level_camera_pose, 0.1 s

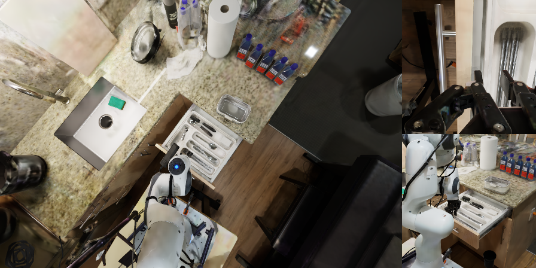R -105 975 -71, 0 100 1, 57 0 82, 26. Camera 1082, -1 99 10, 100 1 0
R474744232500600501557500582026

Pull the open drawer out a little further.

R473744231500600500558500582026
